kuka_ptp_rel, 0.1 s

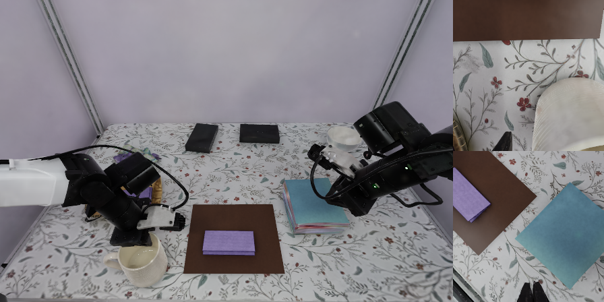R joints 29 72 62 -53 -9 -15, 246 -226 175, 33 36 -87, 73 -69 0, 0. L joints -43 88 55 -44 3 45, 212 185 63, 13 -19 -97, -99 -3 -13, 31. Camera -81 -20 578, 77 4 -64, 4 -100 -1

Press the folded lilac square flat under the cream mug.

L: GRIP(32.2)
